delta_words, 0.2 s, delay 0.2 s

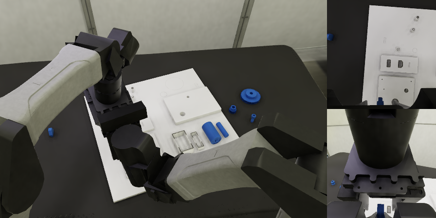R -116 588 449, -41 18 89, 91 -1 42, 10. L -124 578 467, -16 93 33, 91 0 42, 44. Camera 711, -1 75 66, 100 1 0

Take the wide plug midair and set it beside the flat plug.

R right 0 close 10 L right 1 down 2 near 1 tipaway 0 open 1
